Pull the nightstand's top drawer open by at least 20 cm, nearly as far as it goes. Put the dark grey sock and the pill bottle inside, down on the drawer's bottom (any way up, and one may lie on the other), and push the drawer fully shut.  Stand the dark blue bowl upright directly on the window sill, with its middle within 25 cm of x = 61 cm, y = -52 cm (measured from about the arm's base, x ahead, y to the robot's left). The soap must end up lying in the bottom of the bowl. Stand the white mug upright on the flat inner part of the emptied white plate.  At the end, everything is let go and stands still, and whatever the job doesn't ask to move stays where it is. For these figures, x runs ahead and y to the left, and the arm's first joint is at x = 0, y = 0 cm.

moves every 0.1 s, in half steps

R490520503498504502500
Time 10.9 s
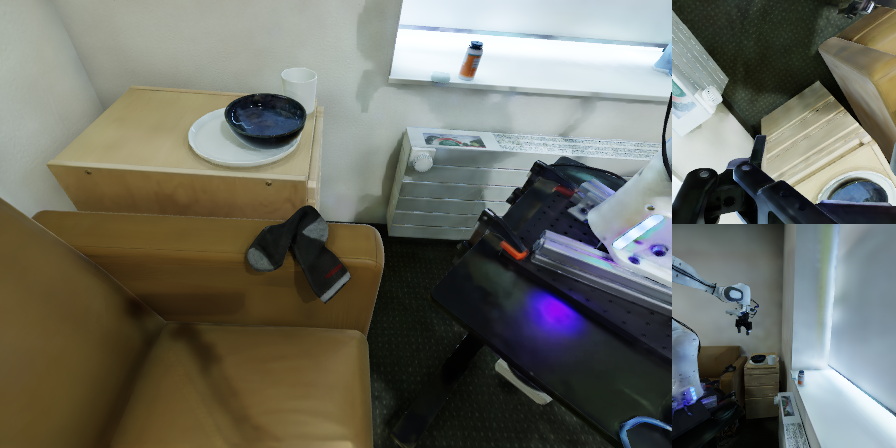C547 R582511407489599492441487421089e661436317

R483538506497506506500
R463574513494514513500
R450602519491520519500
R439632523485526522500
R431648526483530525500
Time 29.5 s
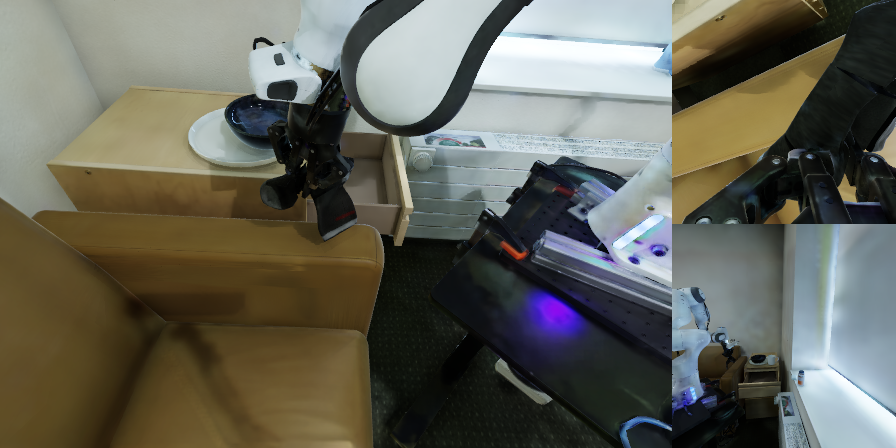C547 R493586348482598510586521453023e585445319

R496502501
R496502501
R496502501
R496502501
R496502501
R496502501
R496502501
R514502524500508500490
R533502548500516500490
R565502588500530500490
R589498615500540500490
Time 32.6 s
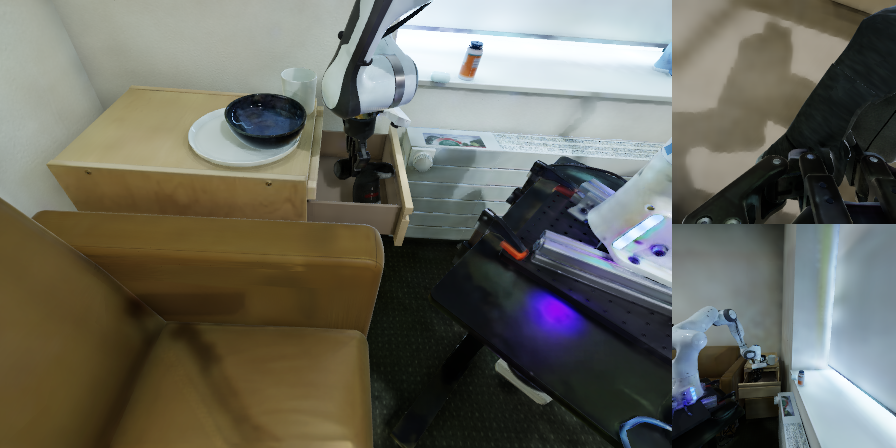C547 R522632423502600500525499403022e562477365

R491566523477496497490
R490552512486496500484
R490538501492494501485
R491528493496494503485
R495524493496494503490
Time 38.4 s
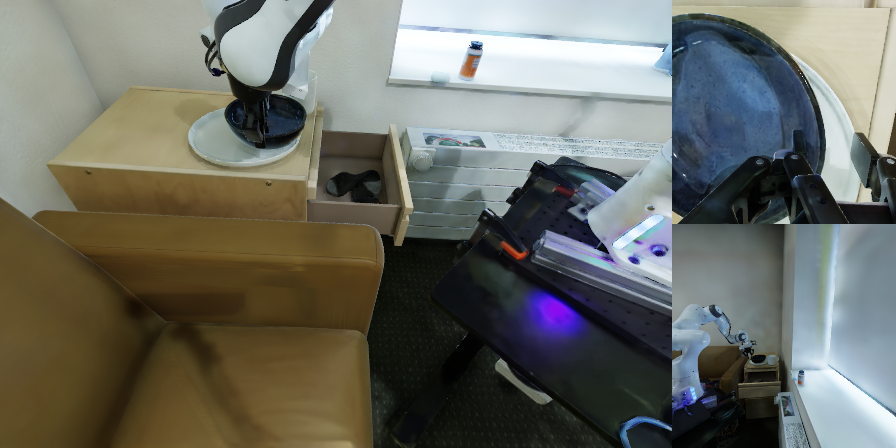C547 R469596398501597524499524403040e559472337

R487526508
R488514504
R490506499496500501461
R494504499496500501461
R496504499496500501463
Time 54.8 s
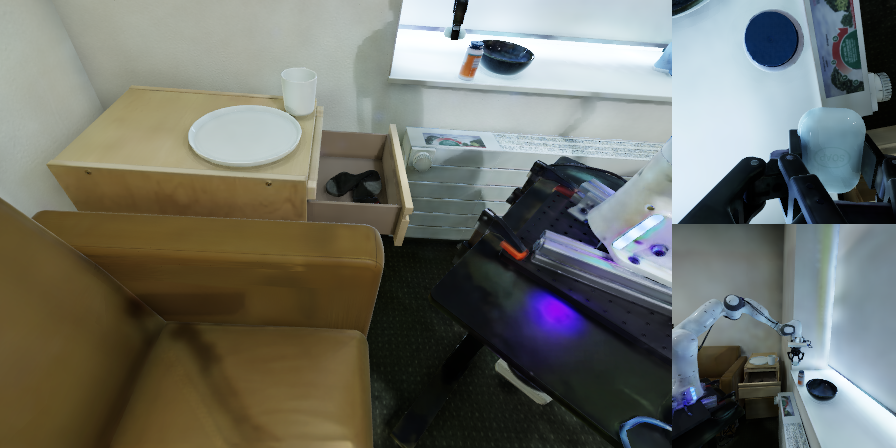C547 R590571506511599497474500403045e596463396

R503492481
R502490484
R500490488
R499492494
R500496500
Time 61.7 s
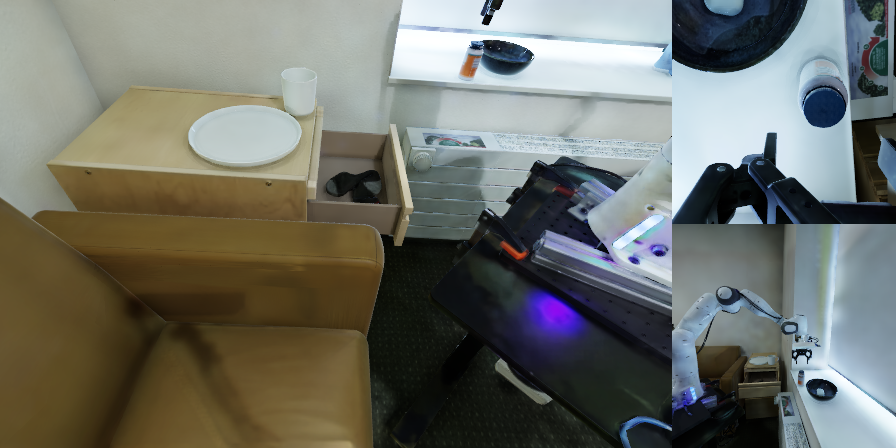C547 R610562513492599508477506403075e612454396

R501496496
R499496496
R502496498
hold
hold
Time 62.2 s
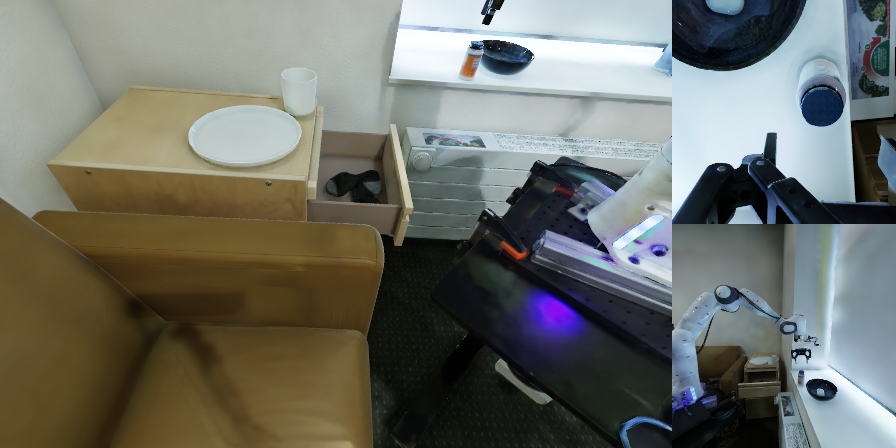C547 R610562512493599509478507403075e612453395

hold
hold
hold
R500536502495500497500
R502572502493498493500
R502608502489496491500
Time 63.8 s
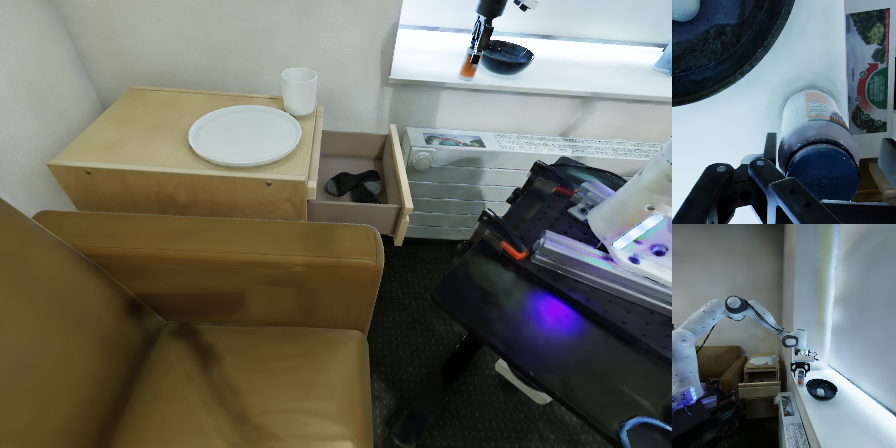C547 R610587510500600500483500402074e608466404

R503512518498502500460
R502512516498502500460
R501510510498502500460
R498506502498502500460
R497500496496502501460
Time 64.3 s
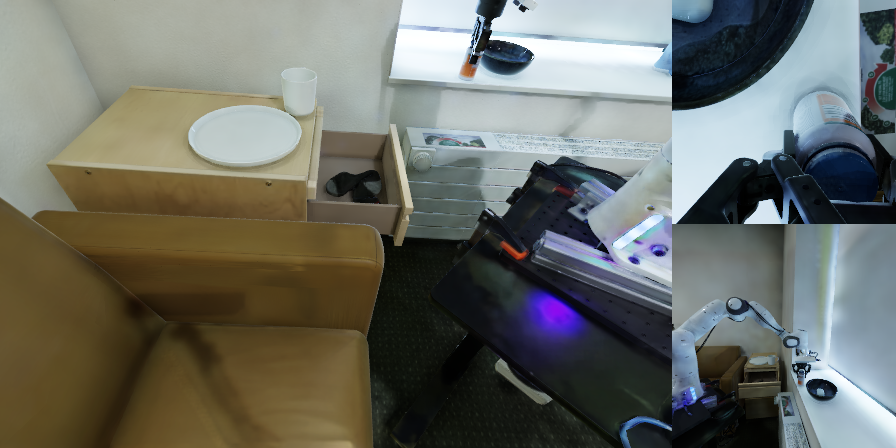C547 R610588513500600501482501402053e608468406

R496480488496502501460
R497460478498502500460
R498446472
R497432464
R496440460
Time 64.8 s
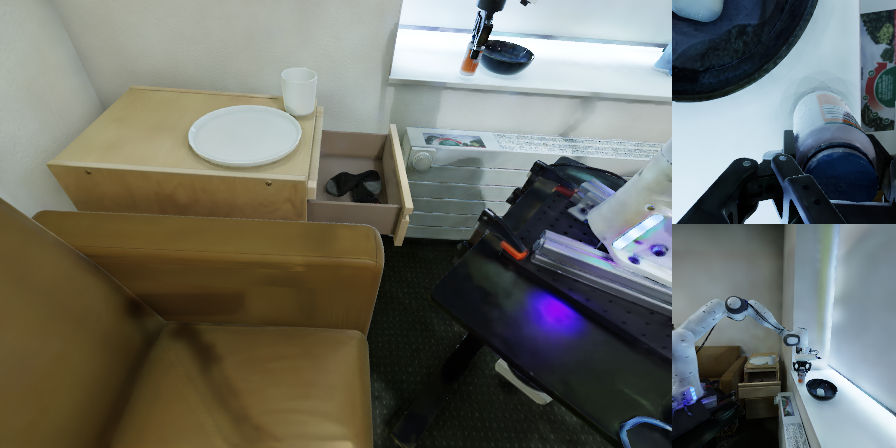C547 R610585513501600501483502402053e609466405

R498454460
R498472460
R501482464
R501486465
R499484468
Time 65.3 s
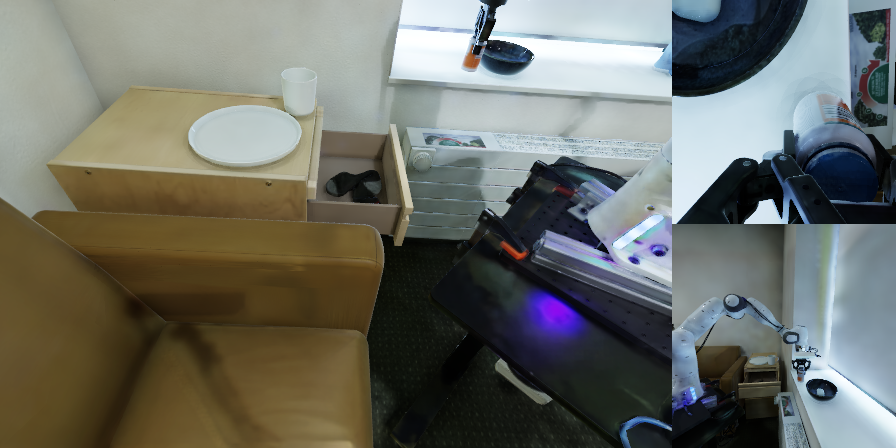C547 R610581512500600501482501402053e609464403

R500484472
R501488476
R502494484
R503500492
R504504499
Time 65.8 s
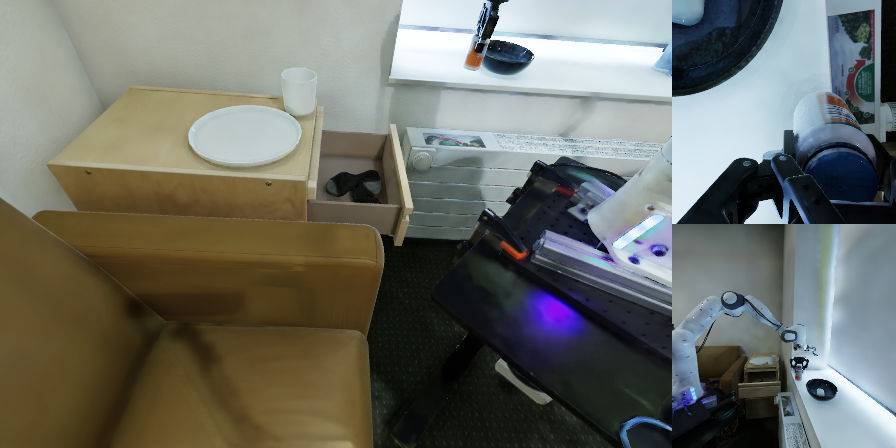C547 R610578508500600500481500402053e609460400

R503504504
R501504506
R499502508
R499502508
R499502508
R499502508
R499502508
R499502508
R476502485
R455502464
R419500427
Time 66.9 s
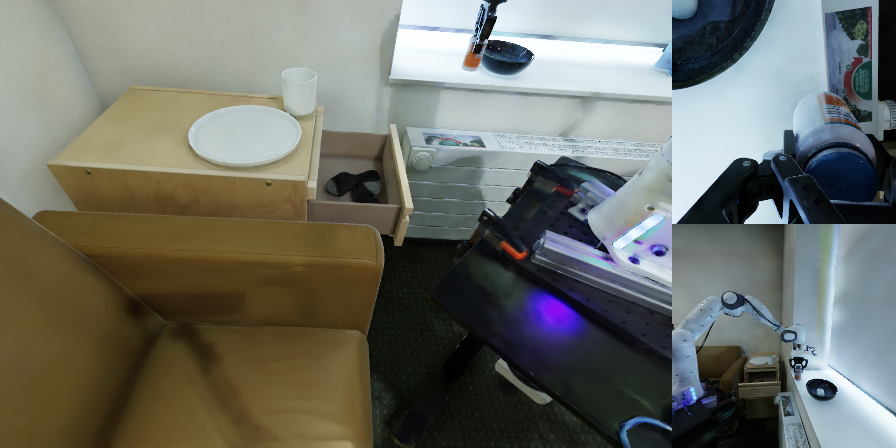C547 R607579506501600499482499402053e608459399

R392496394
R375492370
R371486357
R370490355
R373496358
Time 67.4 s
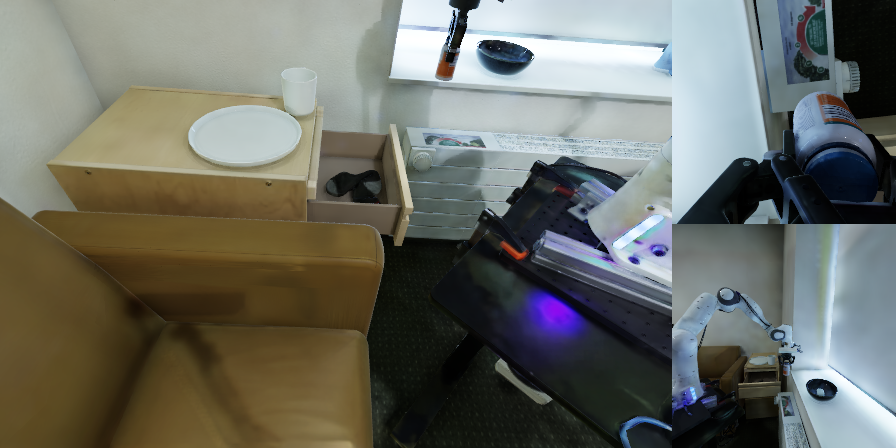C547 R582580486502600499482499402053e600452388

R373510370503496504490
R370522381503492504490
R368536397502488502490
R366546410502486502490
R364558422502486502490
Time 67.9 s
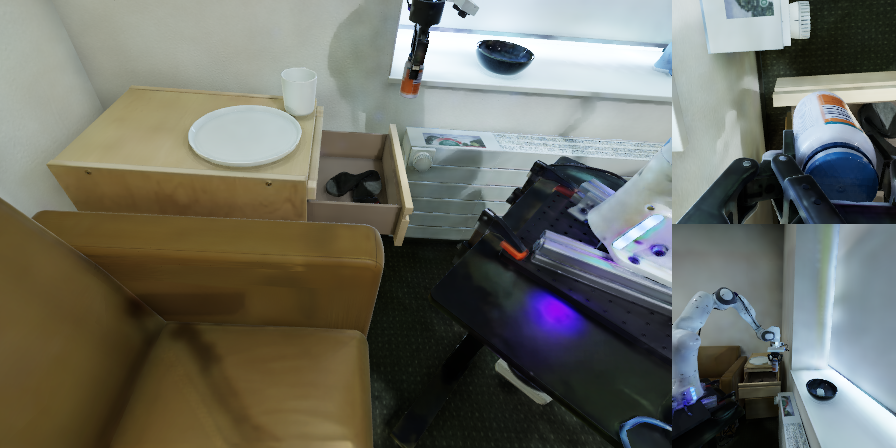C547 R554585465501600499490499401053e593450380

R364568434502486502490
R373594447502486500490
R379614460504486499490
R410646478504490499490
R434670491
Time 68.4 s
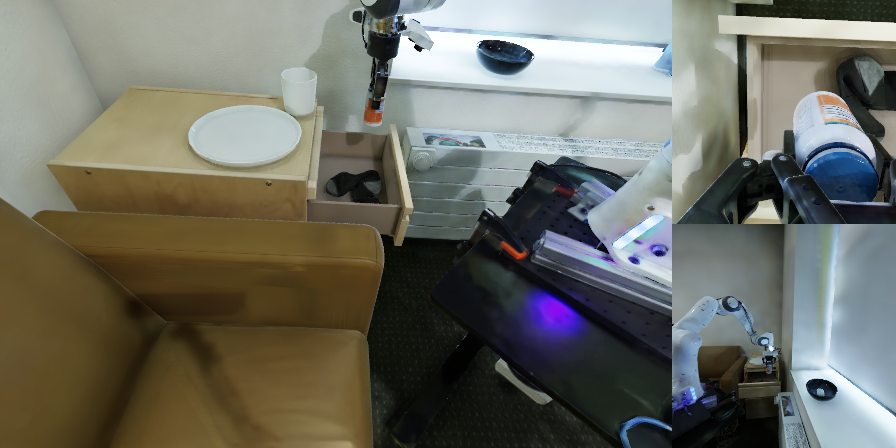C547 R532602453501600499500499400053e582460381

R464676505
R482674515
R488648518501504504490
R488624518501506506490
R486590516499506508490
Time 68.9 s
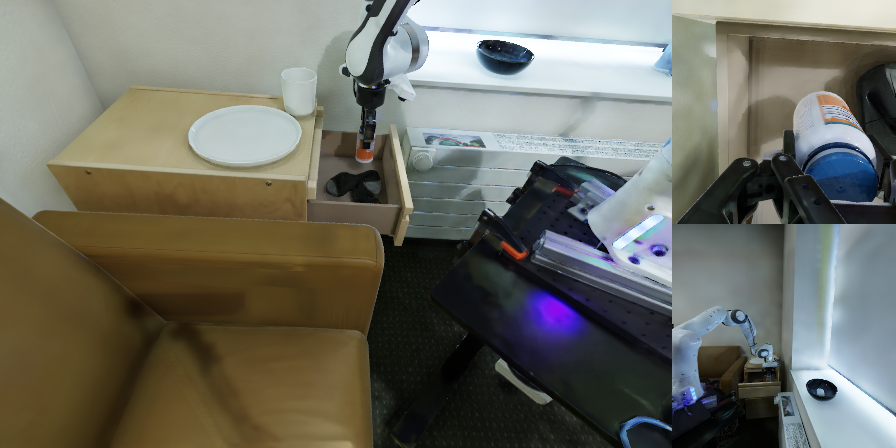C547 R530630453504600500502500400053e574479388

R484568514499506508490
R483556510499506508490
R485552508499506506490
R489540506499504506490
R490528503501504506490
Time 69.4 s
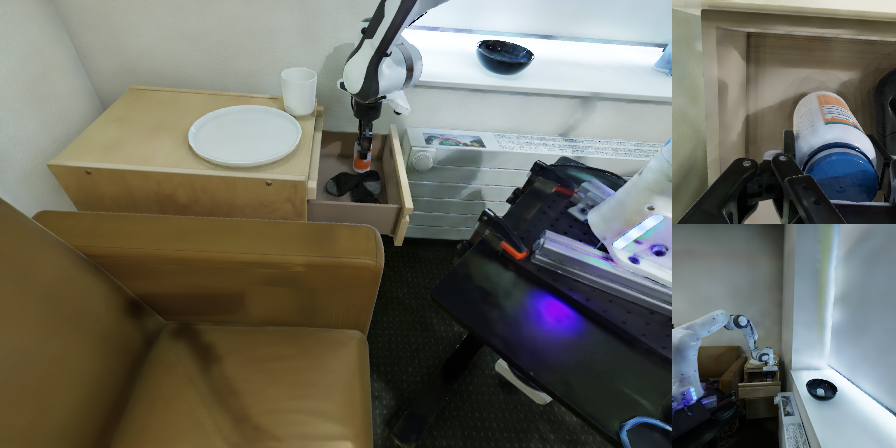C547 R530639454503600500501500400053e573487391

R490518503501506506490
R492510503499506506490
R492508503499506506490
R494508501499506506490
R496508501499504504490
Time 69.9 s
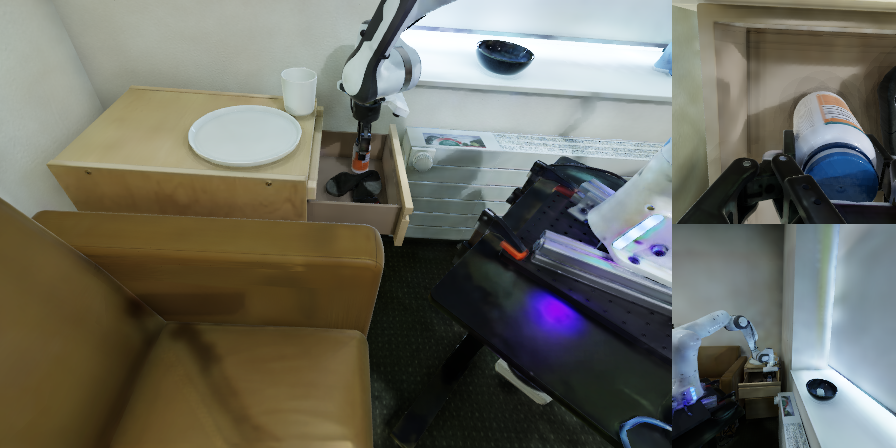C547 R529640454502600500499500400053e572488391

R498508500
R498504500
hold
hold
hold
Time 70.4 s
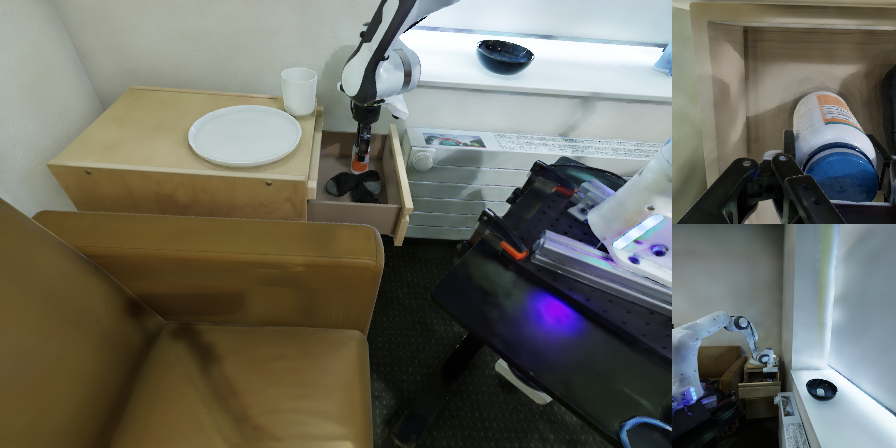C547 R528640454501600500498500400053e573489392

hold
hold
hold
hold
R502498500500500500519
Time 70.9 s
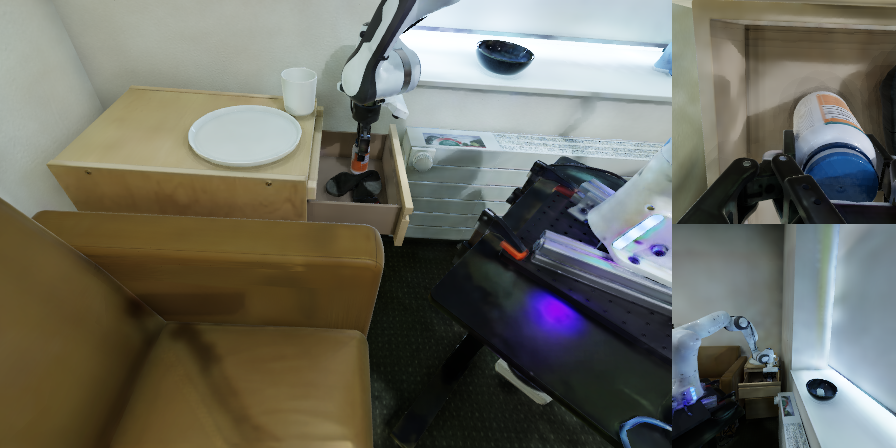C547 R528640454501600500499500400053e573489392

R502498500500500500519
R502498500500500500519
R502498500500500500513
R502462498
R502426498
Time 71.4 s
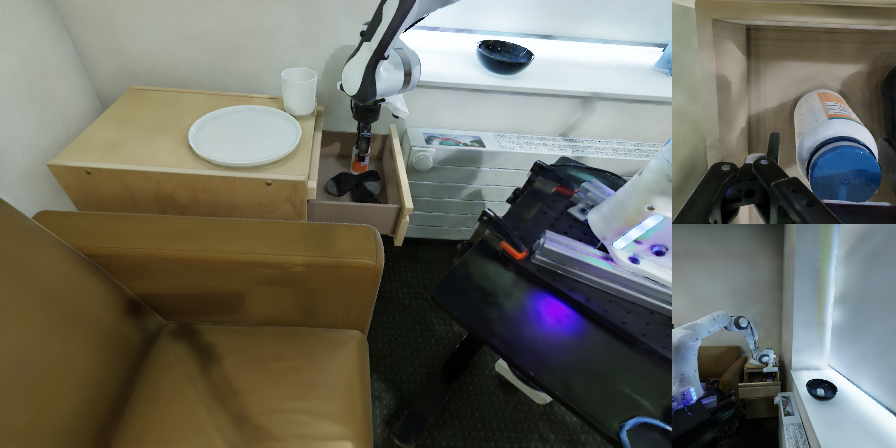C547 R528639455500600500499500400072e573487391

R509376493
R524336484
R578352453496500503460
R627384424497498508460
R652434406497498519460
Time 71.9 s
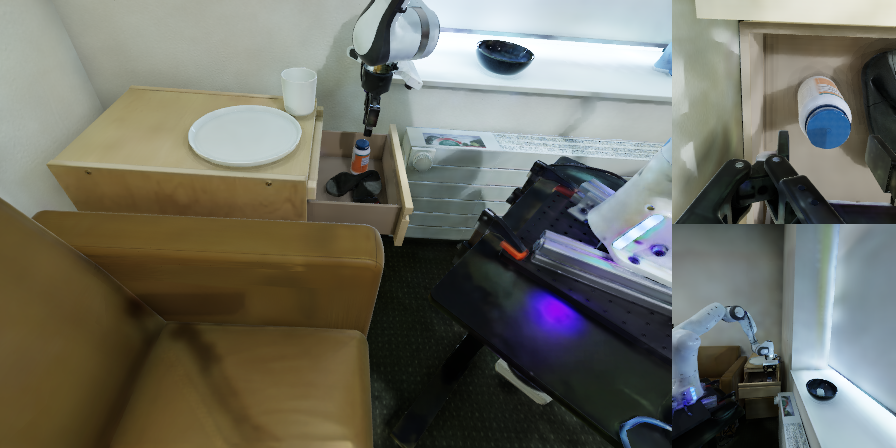C547 R533619454494600501499501400055e581471390

R654468400496500529460
R635482408496498531460
R614482423498498531460
R594480436500498528469
R581480442502498528479
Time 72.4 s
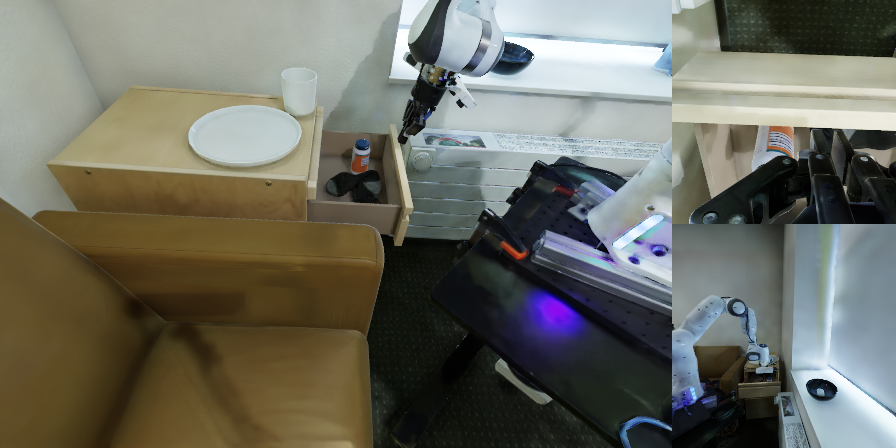C547 R553618442476597500498499400012e605461400

R573488445502498528488
R567500448502498528500
R544544457501498522500
R521582465500498514500
R478590475499498508500
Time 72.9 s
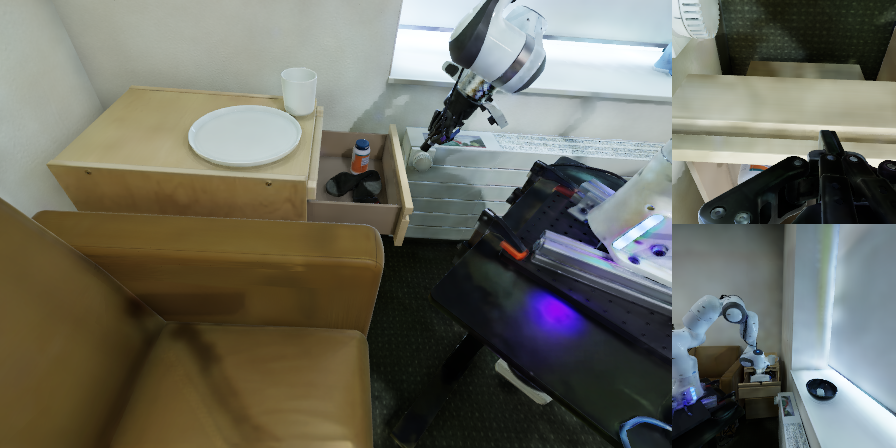C547 R568622435462592501497500400000e634468410

R443580482499496506500
R420554493
R414532504
R398518506
R386512506
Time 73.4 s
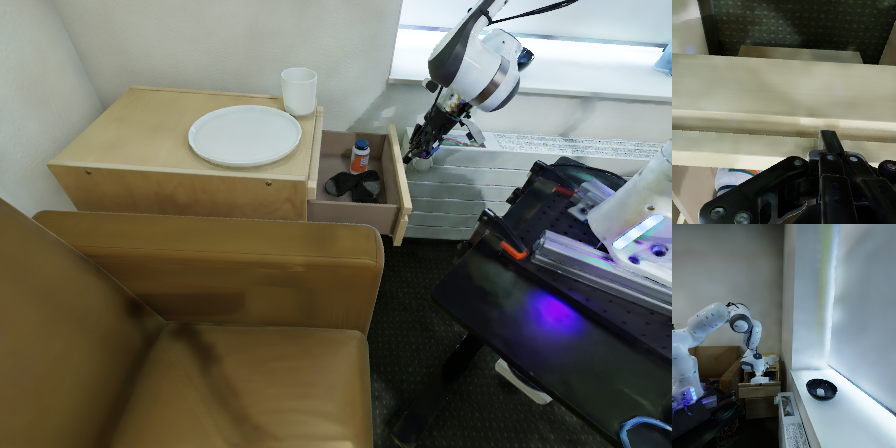C547 R555629433459591500500500400000e629479415

R369510504
R351508503
R343508504
R341508502
R343508504
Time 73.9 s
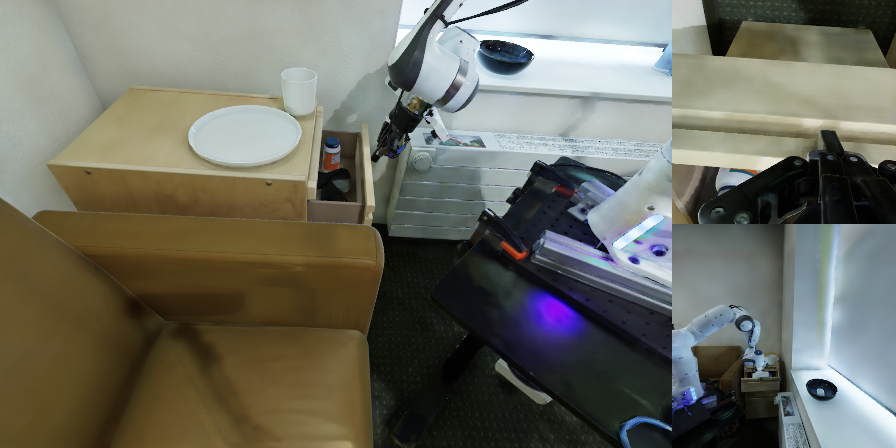C547 R532629433460592501501502400000e608480412

R345508504
R359508502
R371506502
R395506501
R413504500
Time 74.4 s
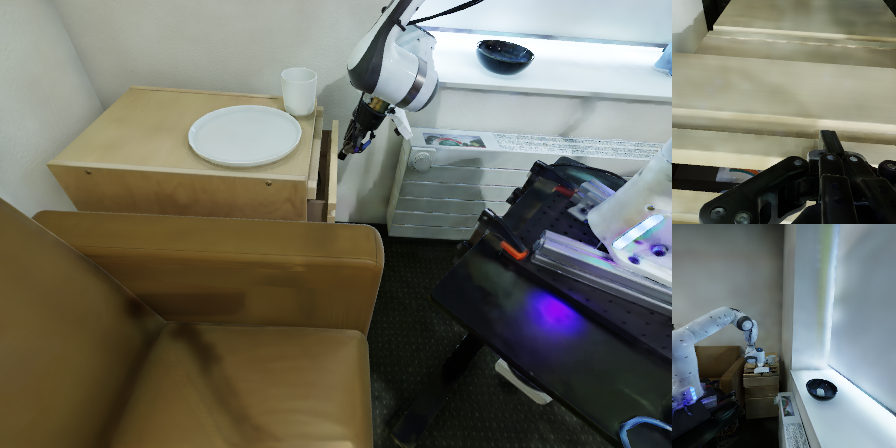C547 R511629433459591501501502400000e591482405

R427504500
R433502499
R435502497
R433500497
R445500498
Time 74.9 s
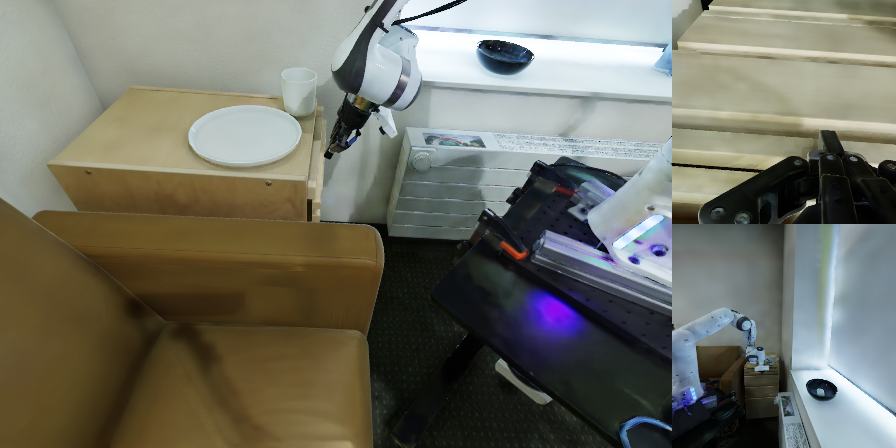C547 R502629434459591501501501400000e585483401

R457500498
R469502496
R479504497
R479502495
R479500495
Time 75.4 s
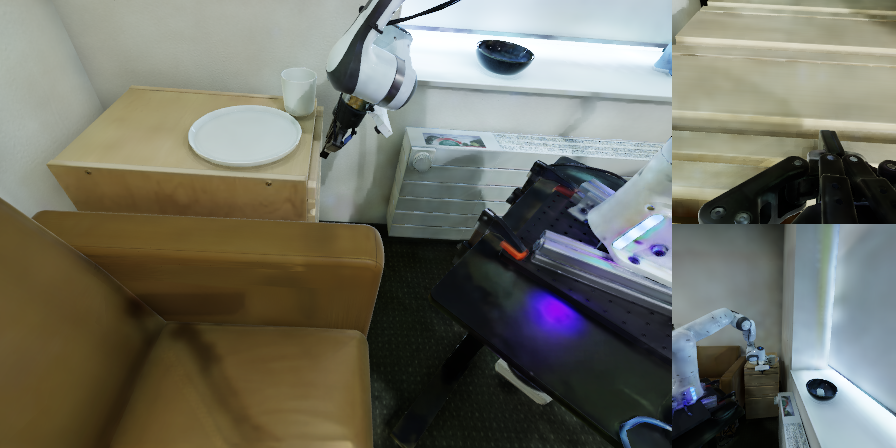C547 R500629434460592500500500400000e583484399

R479500495
R479498495
R479496493
R479496493
R479496493
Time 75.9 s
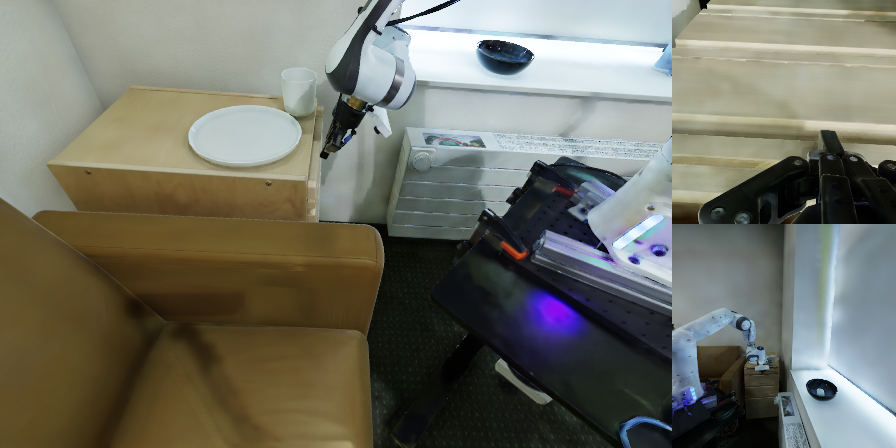C547 R500629434461592500499500400000e582484399

R479496493
R479496493
R505478493500500502537
R531458494500500502537
R548414499500500498535
R566370507501500492526
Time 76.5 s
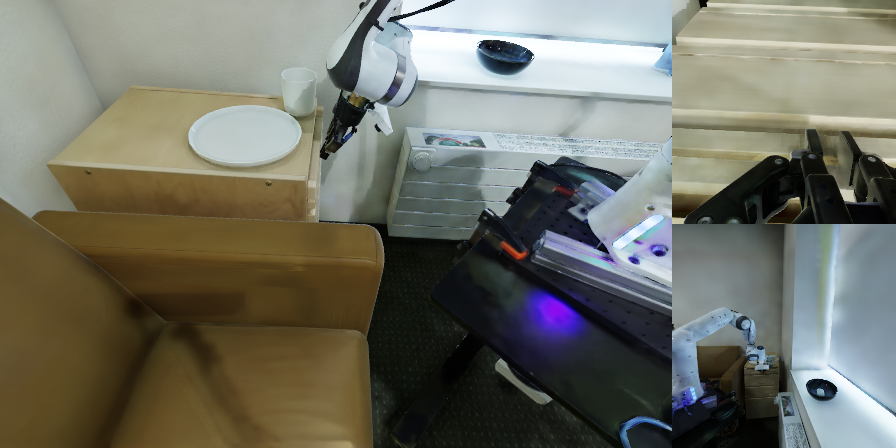C547 R501626435460592500499500400025e583480397

R568334511500500484517
R566314509499500476508
R563310505499500468500
R565316501501500465500
R545336506503502463500
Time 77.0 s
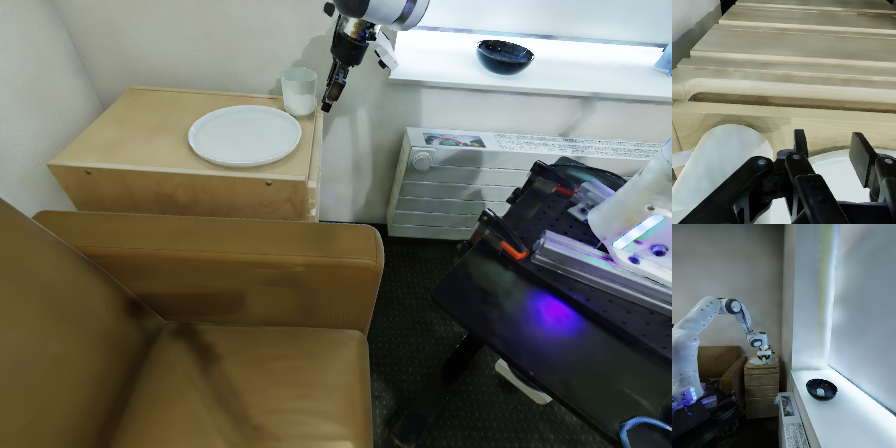C547 R500592439470596500500500400038e584458381

R528356514503504463500
R488396526507506465500
R447428540512508470500
R428466545512508474500
R420496550513506476500
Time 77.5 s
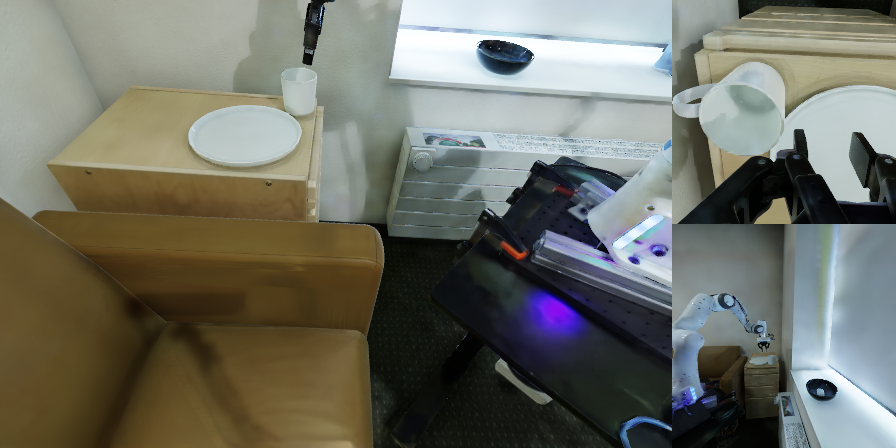C547 R488568440485599505498504400038e581453370

R437518553511506478500
R452528559512506482500
R483530555508504485500
R509528549506504487500
R526526543505504489500
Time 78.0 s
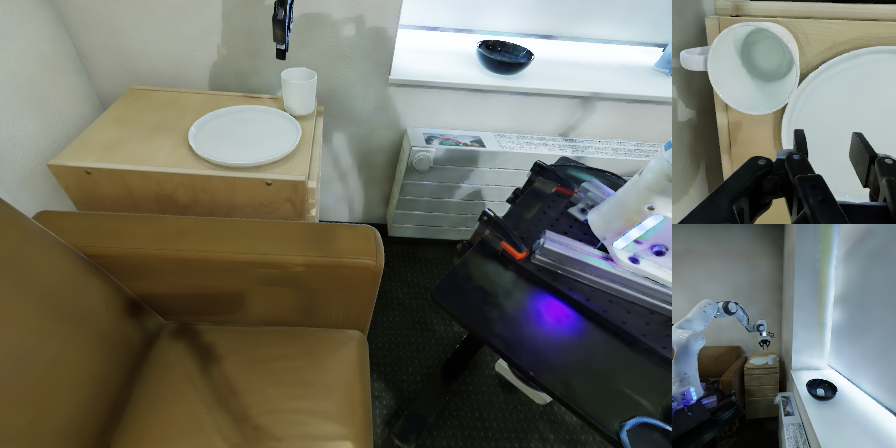C547 R475568443490599508497508400038e573463371

R536522537505504491500
R539522531503502492500
R540520529503502492500
R534518524501502492500
R524514515
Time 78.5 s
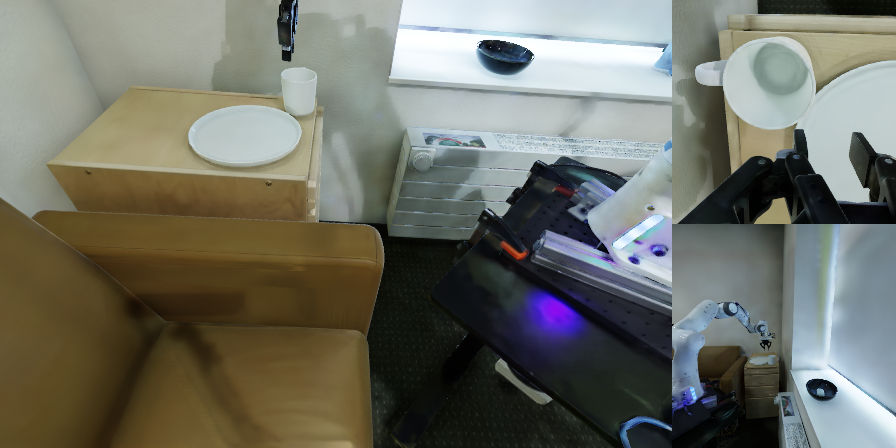C547 R478570447494599510497510401038e572465372

R513508506
R504502499
R499498496
R497498494
R497498494
R497498494
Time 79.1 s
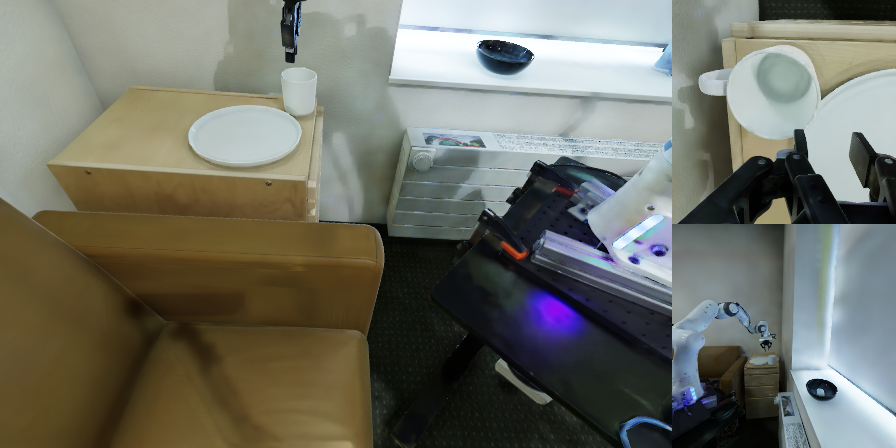C547 R479571448495599510497510401038e572465373

R499498496
hold
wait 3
R506524503500500498500
R513552506499498496500
R518580510499498492500
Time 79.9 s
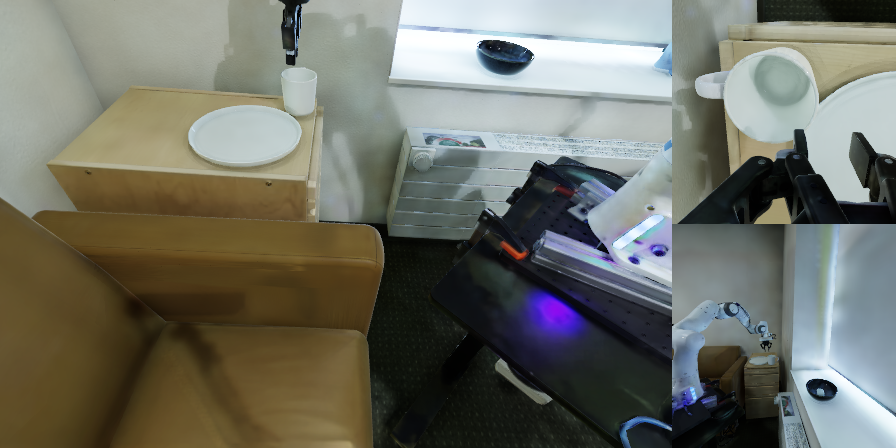C547 R480572448495599509497509400038e572465373

R520600511499496490500
R510594513501496492500
R498580514501496496500
R488558518
R482544519
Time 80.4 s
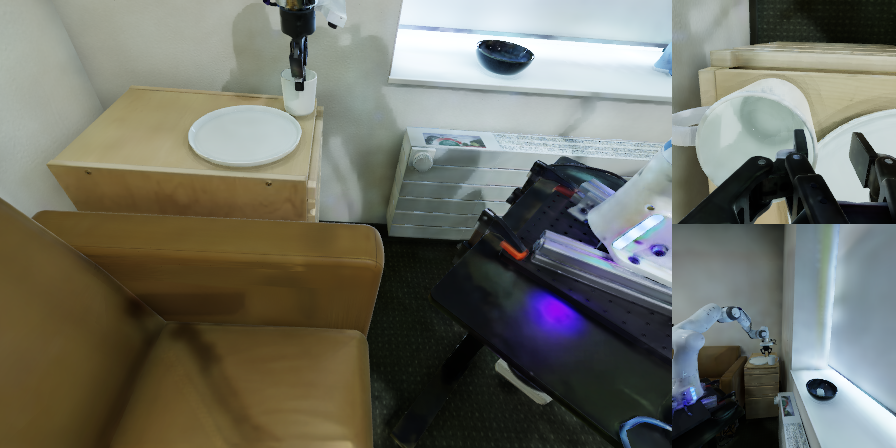C547 R485587447502600507498507400038e569472376

R482530517
R482520517503496504500
R484514514503496504463
R484510512503496504463
R488510512503496504465
